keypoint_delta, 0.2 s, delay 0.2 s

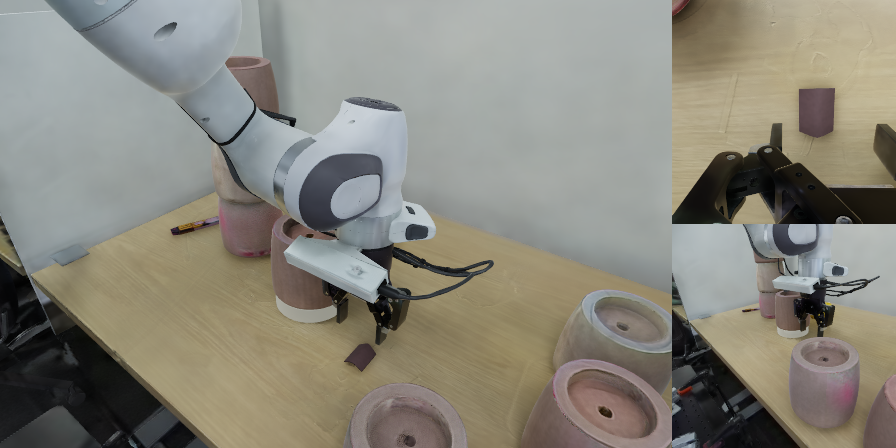R 38 489 489, -2 100 -5, -79 1 61, 68. Camera 556, 0 52 85, 100 0 0

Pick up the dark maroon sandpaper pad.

R503537498493501504498499494
